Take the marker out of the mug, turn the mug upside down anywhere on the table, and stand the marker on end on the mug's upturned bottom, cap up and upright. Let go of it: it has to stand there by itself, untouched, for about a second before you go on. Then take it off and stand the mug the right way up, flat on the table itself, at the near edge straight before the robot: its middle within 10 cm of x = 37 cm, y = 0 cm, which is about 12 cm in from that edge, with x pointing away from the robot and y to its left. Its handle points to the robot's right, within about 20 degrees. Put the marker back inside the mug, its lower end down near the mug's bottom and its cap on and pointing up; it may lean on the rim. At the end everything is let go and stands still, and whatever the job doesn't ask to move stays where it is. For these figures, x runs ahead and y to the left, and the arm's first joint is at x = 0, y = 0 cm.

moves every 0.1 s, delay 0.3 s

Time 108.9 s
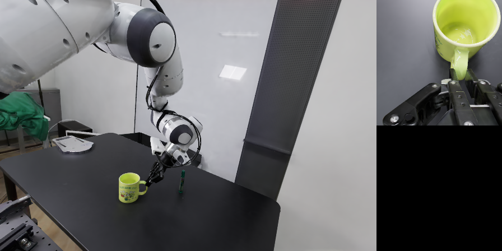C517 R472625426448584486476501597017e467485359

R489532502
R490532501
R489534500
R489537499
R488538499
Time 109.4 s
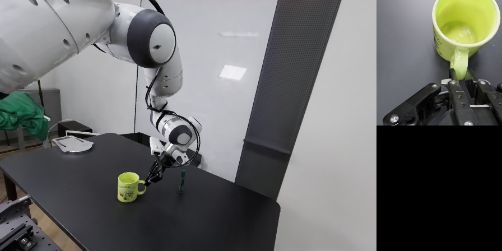C517 R471625427447584487477501597018e467485359

R487539499
R487540499
R488539498
R488539498
R489538497
R490537497
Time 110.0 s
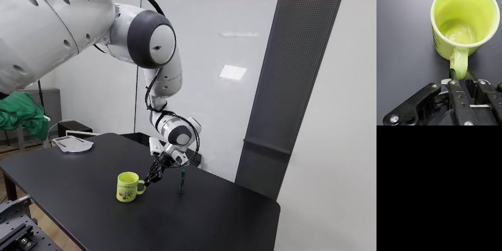C517 R470626428447584487477500597018e467485359

R490537497
R490537497
R490537497
R490537497
R490537497
R490537497
R490537497
R490537497
R490537497
R500500500
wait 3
R500500500500500500528
R500500500500500500528
R500500500500500500528
R500501499500500500519
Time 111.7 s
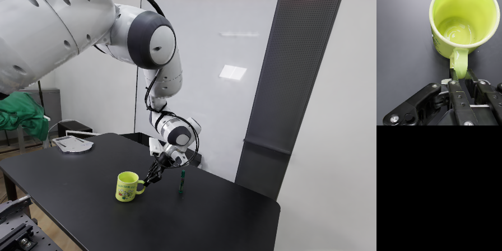C517 R470626428447584488477500597017e467486359

R501501499500500500507
R502501498
R501501499
R501501499
hold
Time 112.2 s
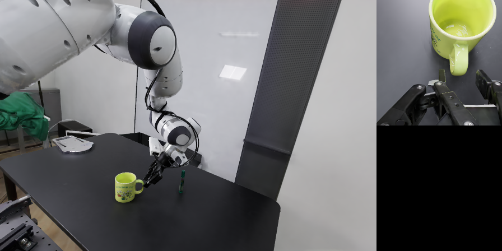C517 R470626428446584488477499597046e467486359

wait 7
R499504499
R497508499
R493514498500500499500
R490519498
R491517499
R491518500
R492518501499500499500
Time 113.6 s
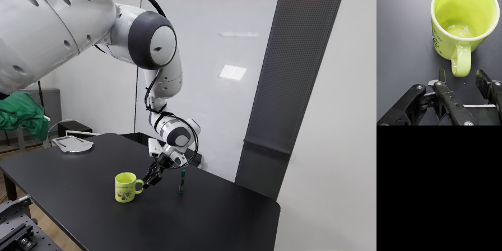C517 R468627427447584488477499597046e468486359

R493517502
R494515503
R494515503
R495514502500501498500
R495514502
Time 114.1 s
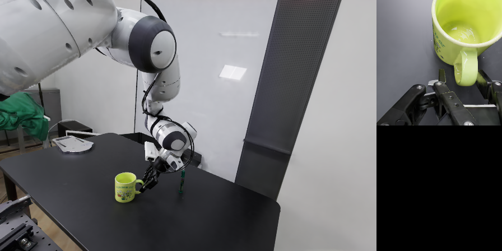C517 R465631426447584488477500597046e467487360

R496512502
R496511502
R496510503
R497509503
R498508503
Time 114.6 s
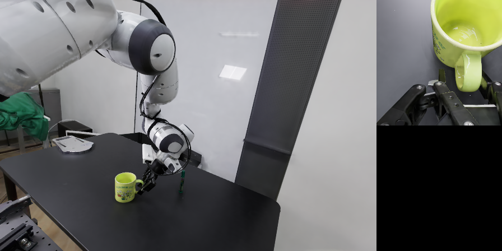C517 R464634426448584488477499597046e467488361

R498507503
R499507503
R499506503
R499505503
R501503503
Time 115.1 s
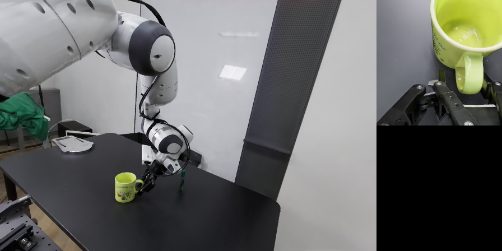C517 R463635426448585488477499597046e467489361

R502501503
R503499503
R503499503
R502499502
hold
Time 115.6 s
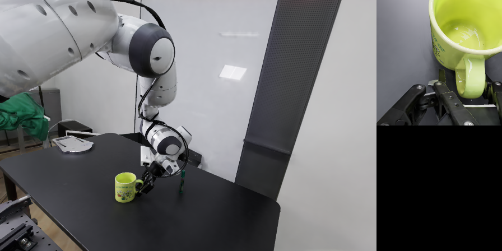C517 R463636426448585488477500597046e467490362

hold
R498500500
R498499500
hold
hold
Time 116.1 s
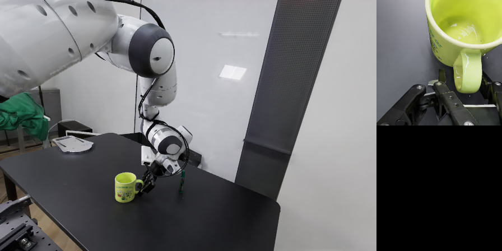C517 R463636427449585488478500597046e467490362

hold
hold
hold
R500500499500500500460
R500500499500500500460
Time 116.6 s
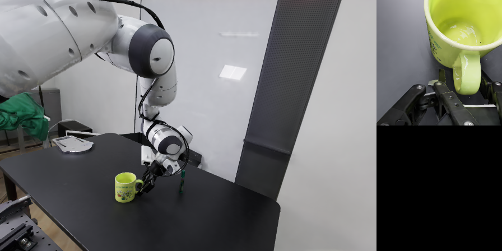C517 R463636427448585488478500597046e467490362

R500500499500500500460
R500500499500500500471
R500500499500500500482
R500500499500500500482
R500500499500500500482
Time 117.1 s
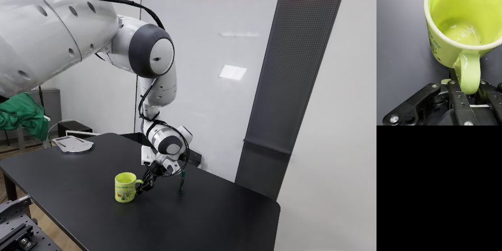C517 R463636427448585488478500598018e466490362

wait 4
R500492499
R501484498500501498490
R504471494501503492490
R508457489503505486490
R510451482504506480490
R509447474504507476490
R508450469503508473490
R508454466503508472490
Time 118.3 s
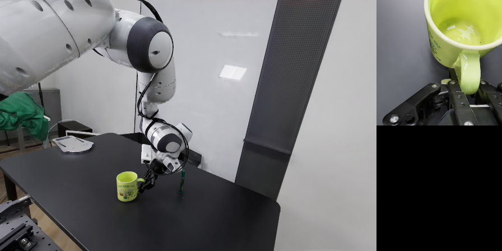C517 R467632427456589492482499598018e463484361

R509458465502508471490
R510462466502507471490
R511465468501506472490
R510467471502506473490
R509470474502506475490
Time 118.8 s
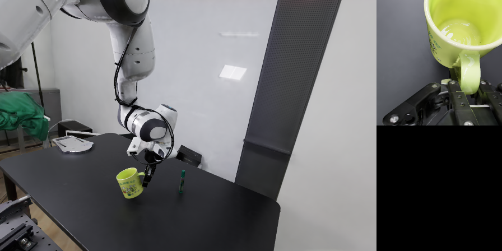C517 R472621420487599498495501600018e448466357

R507473478502505477490
R504477480502504479490
R504480482501504481490
R504483482501504481490
R507487482500504480490
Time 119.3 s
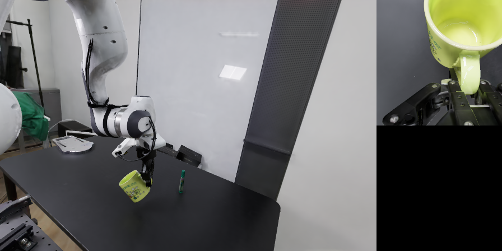C517 R478613411520598497505502600018e427459356

R511492481500504477490
R514497480499504474490
R517500480497504472490
R519502480496504471490
R522504480495504470490
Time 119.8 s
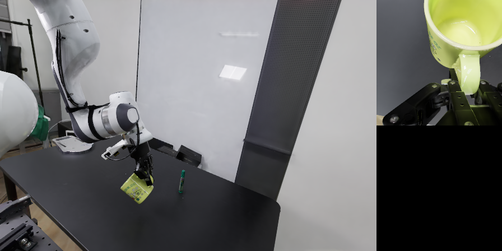C517 R480608404542590492516502599018e405463356

R524503479494505470490
R524503482494505472490
R524502486495504474490
R522500491496503478490
R519500493496503482490
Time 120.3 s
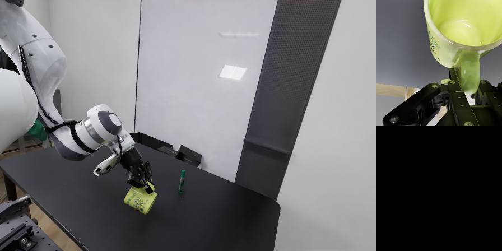C517 R483611395567572481526502597018e381479359

R514500494496502486490
R510501495497501490490
R507503496498500494490
R505506495498500496490
R505507494498500497490
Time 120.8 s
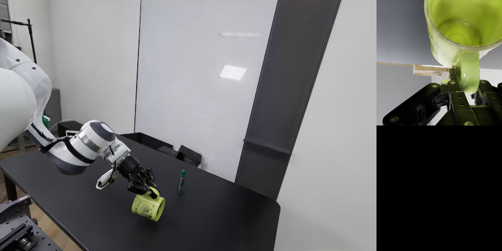C517 R488612393579556475530500595018e369495359

R504508494
R505507495
R506508495
R506509495
R507508495
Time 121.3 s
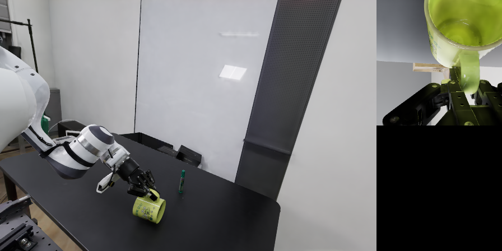C517 R488614393580554475530500596018e368499359

R507507495
R507505495
R506504494
R506503494
R505502494
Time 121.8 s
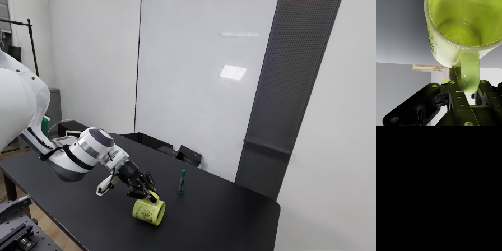C517 R488616393580554475530500596018e368501359

R505502494
R506502494
R505501495
R504501496
R502500498
hold
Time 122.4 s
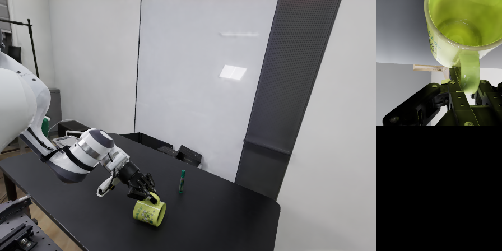C517 R489617392581553475530500595018e368502360

hold
hold
hold
R500500500500500500524
R500500500500500500524
R500500500500500500524
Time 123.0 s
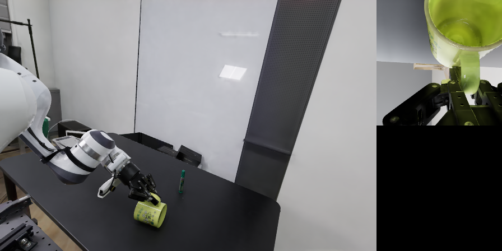C517 R490617391581553474530501595018e368502360

R500500500500500500515
hold
hold
hold
hold
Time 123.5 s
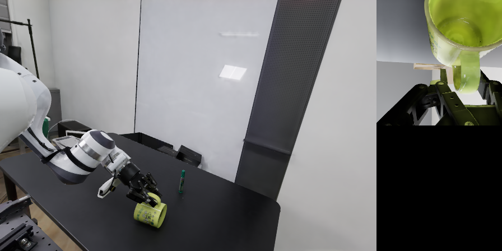C517 R490617391581553474530501595042e368502360

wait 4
R499499500501500503500
R498497501502500506500
R496494501504500513500
R494489501506500520500
R490486499507500528500
R486484495507500533500
R482486494508501536500
R479488495509500537500
